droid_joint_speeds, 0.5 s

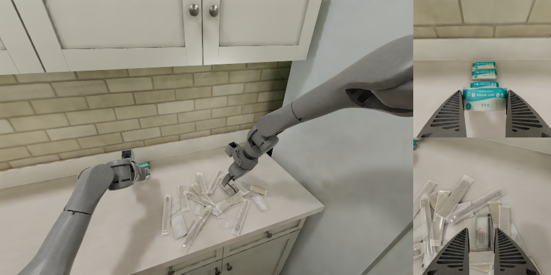R joints 61 -18 -148 -82 129 -24 -2, 636 -77 65, 32 24 -92, 60 -80 0, 56. L joints 40 23 -1 -106 -58 60 49, 666 367 83, 71 23 -67, 32 -95 0, 94. Base. Camera 52 22 651, 86 1 -50, 1 -100 -1

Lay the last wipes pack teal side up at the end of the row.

[-0.05, 0.02, 0.00, 0.05, -0.01, 0.01, 0.00, 0.62, -0.17, -0.03, 0.01, 0.27, -0.03, 0.11, 0.01, 0.27, 0.000, 0.000, 0.000]
